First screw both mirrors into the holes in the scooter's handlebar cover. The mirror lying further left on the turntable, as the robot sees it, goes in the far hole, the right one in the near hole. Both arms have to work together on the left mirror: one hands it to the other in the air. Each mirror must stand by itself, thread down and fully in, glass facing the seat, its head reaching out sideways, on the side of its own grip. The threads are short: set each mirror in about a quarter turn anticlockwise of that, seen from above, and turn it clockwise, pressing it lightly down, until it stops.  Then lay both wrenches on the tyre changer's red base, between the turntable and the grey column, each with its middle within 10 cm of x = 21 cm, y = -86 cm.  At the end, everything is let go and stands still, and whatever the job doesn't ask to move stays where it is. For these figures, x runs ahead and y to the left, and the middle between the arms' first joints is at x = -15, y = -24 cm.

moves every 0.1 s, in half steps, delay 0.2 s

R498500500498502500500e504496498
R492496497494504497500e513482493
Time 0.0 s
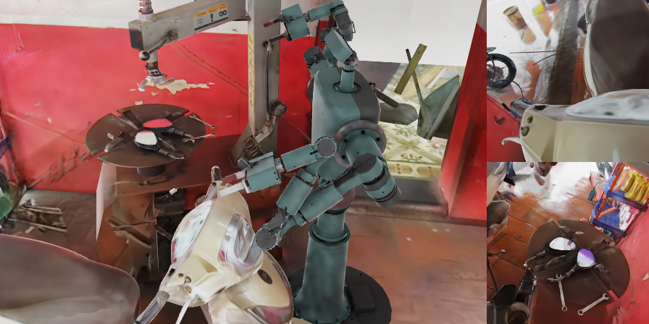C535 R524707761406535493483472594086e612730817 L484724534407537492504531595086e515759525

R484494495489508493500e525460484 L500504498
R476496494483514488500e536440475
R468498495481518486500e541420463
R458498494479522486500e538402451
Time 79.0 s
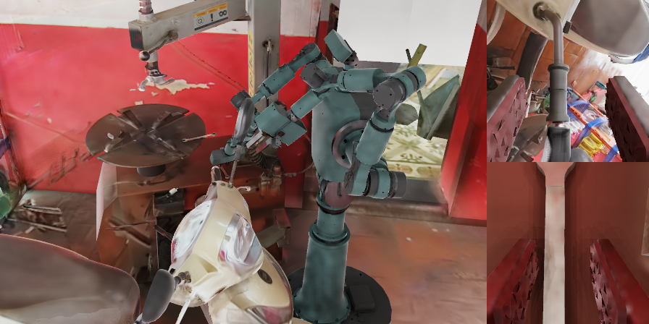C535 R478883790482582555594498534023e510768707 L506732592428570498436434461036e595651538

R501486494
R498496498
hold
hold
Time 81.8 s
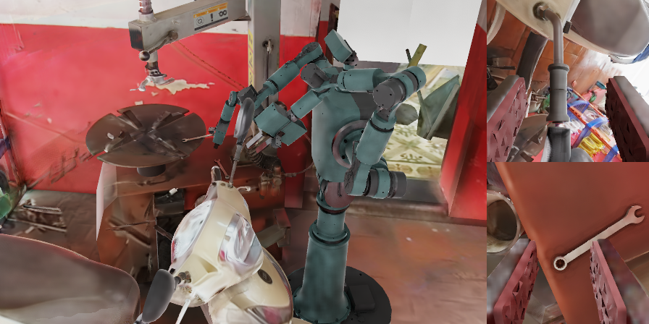C535 R471845772473595518521487597023e513758694 L506732592428570498436434461036e595651538

R483486515492486505500e481512534
R476478522489478509500e474516550
R469468527487472513500e468520565
R469456531486468517500e469520574
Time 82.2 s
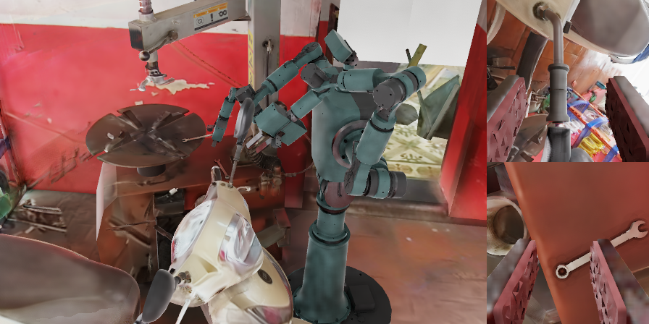C535 R467842774467594508509495599023e510759701 L506732592428570498436434461036e595651538

R473446534490464521500e471520578
R477438534492464523500e477518578
R483438531496466522500e481514575
R490444527498470520500e486510563
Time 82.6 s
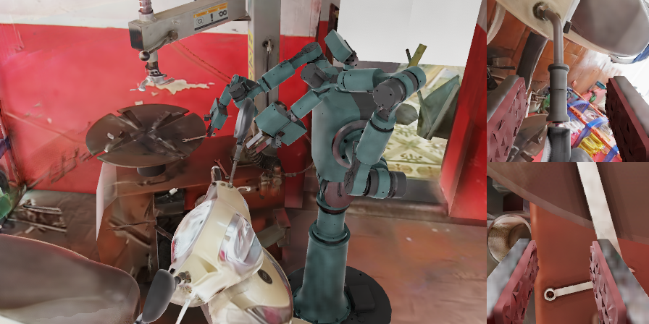C535 R461831780454588489481503598023e504763716 L506732592428570498436434461036e595651538

R496454522501478516500e492506549
R499472514501488510500e496504528
R500500500500500500500
R500500500500500500500
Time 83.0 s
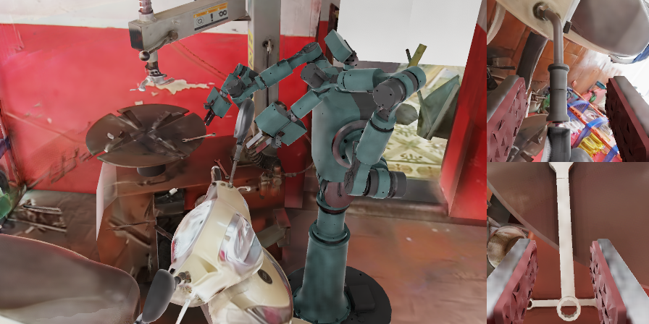C535 R459822784447583481466500594023e502765725 L506732592428570498436434461036e595651538

R499504494
R500508496
hold
hold
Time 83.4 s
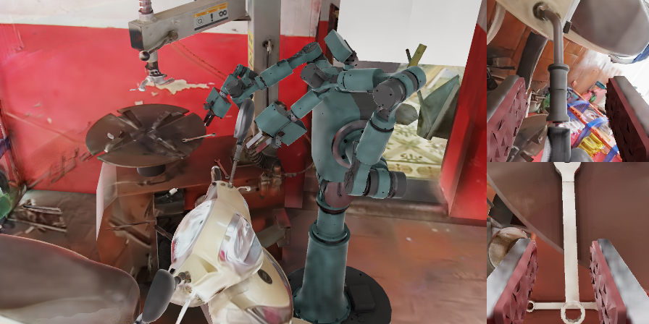C535 R459823783447583481466500594023e502765725 L506732592428570498436434461036e595651538

hold
R492508499
R484518495502498498500
R484520495
R484520495500498496500e490476499
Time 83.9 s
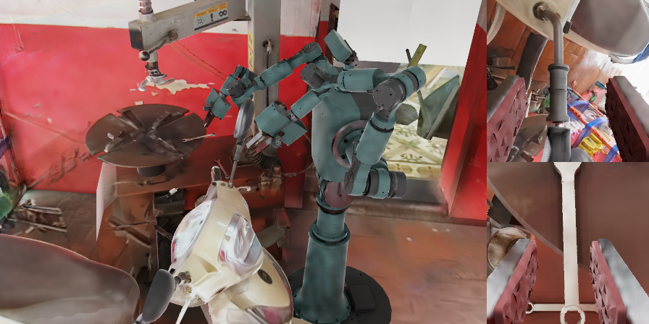C535 R457825782448583481466499594023e502765725 L506732592428570498436434461036e595651538

R482520494500498496500e488470499
R480516494502498498500
R484520497
R484520495500498498500
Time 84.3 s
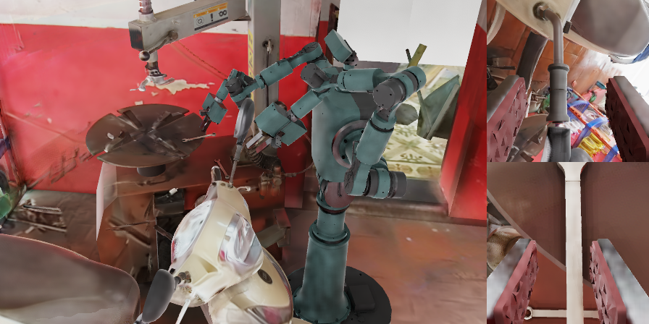C535 R454830781450585482464499593023e501763724 L506732592428570498436434461036e595651538

R484520495500496496500e494488503
R488522497e494486503
R492524497
R496516498
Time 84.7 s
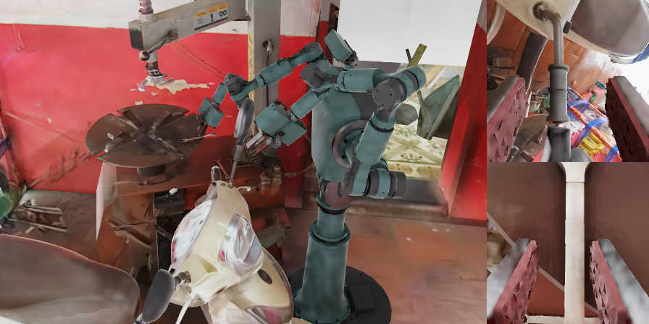C535 R451835780453586481462500593023e501762724 L506732592428570498436434461036e595651538

R498512500
R500516500
R500516500e496492502
R500514500e494488501
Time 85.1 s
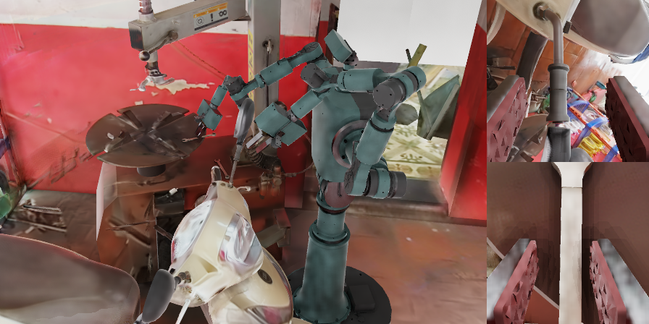C535 R450838780452586481462499592023e501762725 L506732592428570498436434461036e595651538

R500510500
R500508500
R500506502502500500477
R498504502502500500477
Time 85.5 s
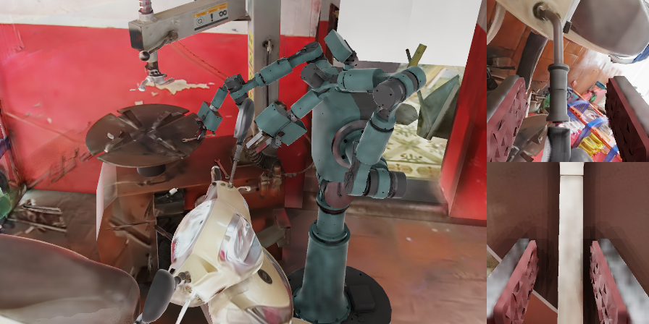C535 R450840780452586481462500593023e500761725 L506732592428570498436434461036e595651538

R500504500500500500490
R504502498500500500490
R502498500500500500490
R500488500
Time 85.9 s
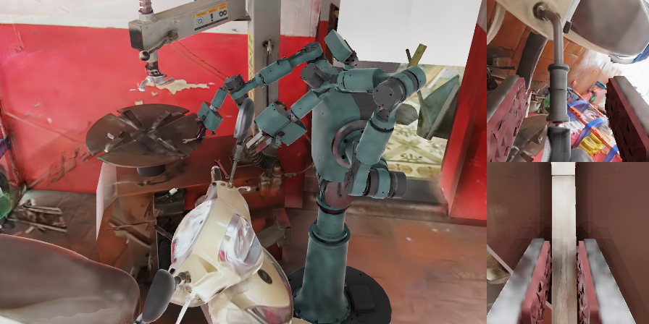C535 R450840780452586481462499592011e500761725 L506732592428570498436434461036e595651538

R500476500
R502474500e490472495
R500472500e490470495
R498478500
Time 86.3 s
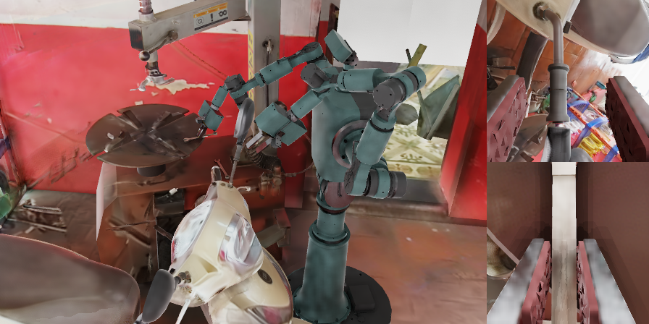C535 R451837780453586481462499592011e500760725 L506732592428570498436434461036e595651538

R498478500
R500474500
R500472500
R500472500
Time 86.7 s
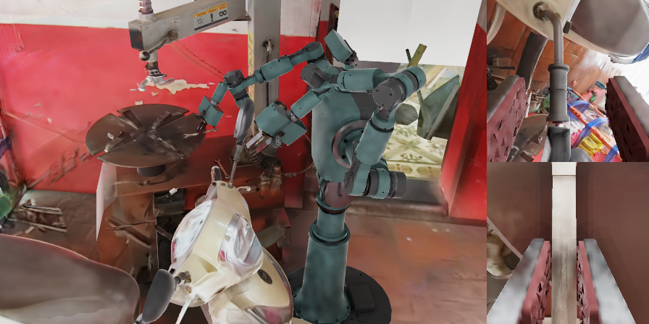C535 R451832780453586481462500593011e498755724 L506732592428570498436434461036e595651538

R500484500
hold
hold
hold
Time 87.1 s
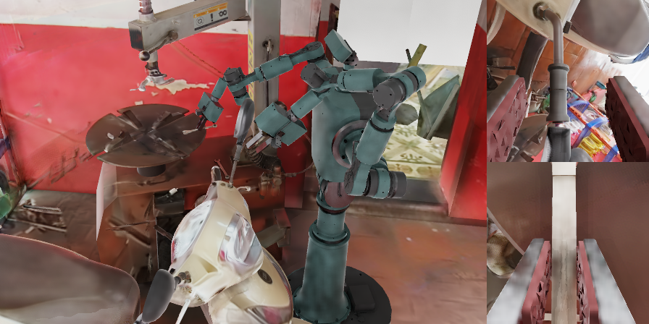C535 R451828780453586481462500593011e498753724 L506732592428570498436434461036e595651538

R498500502500506502490e501498494
R497502508500520502490e501490484
R497506516500538502490e502482472
R500506522498554504490e503474464
R512508527496564504490e506468458
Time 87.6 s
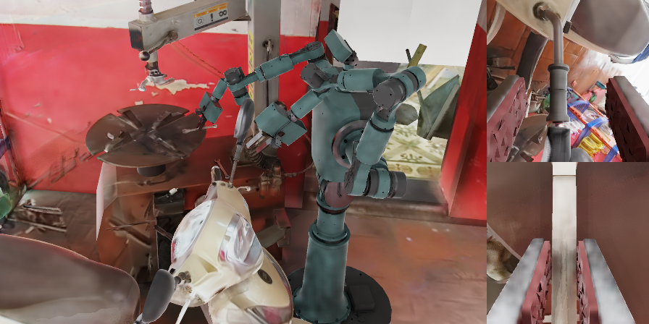C535 R451829782449585489478499597011e498751720 L506732592428570498436434461036e595651538

R528510529496572502490e508464455
R546512528496576502490e513460449
R562510524498574502490e514460451
R575508519498572502490e516460453
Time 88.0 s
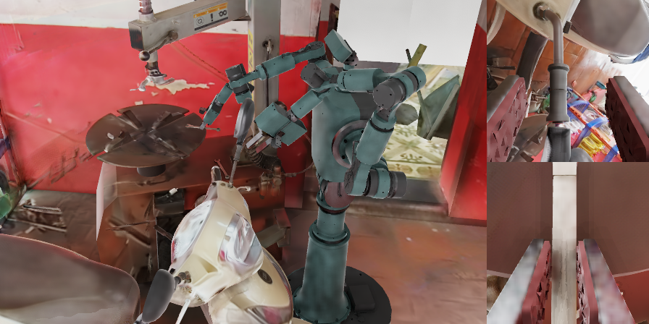C535 R457831789449584516533502595011e500744711 L506732592428570498436434461036e595651538

R581506513500564500490e516466459
R576502509500554500490e515470465
R562500505502540500490e512478475
R538500501502522500490e507488485
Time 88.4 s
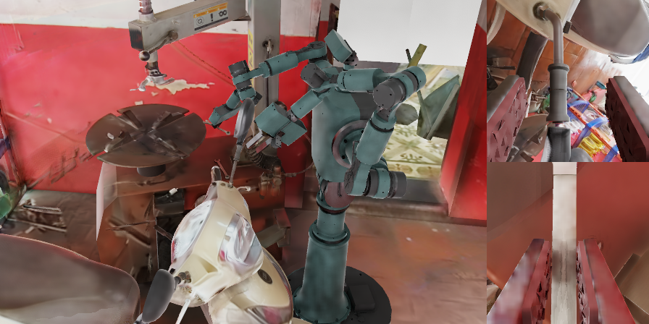C535 R474832793462584538574503567011e503737703 L506732592428570498436434461036e595651538

R512500499500508500490e503496494
hold
hold
hold
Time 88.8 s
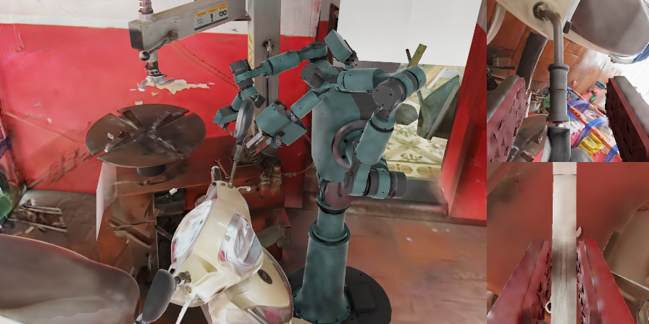C535 R479832793466584542581503559011e504735700 L506732592428570498436434461036e595651538

hold
R500510500e498504502
R500536498499504494490e495512510
R499568492495508490490e490522517
R499594490495512488490e488534525
R497610488495514488490e487542531
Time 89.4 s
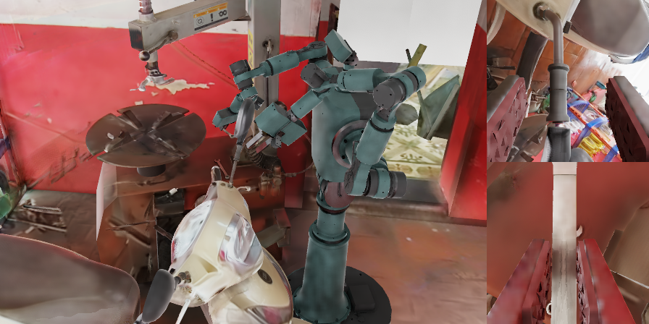C535 R478839792470585542582501557011e503737702 L506732592428570498436434461036e595651538

R493616485497514490490e487548537
R489614487501516494490e489550539
R483604488502516496490e492550541
R477590488502516500490e495550540
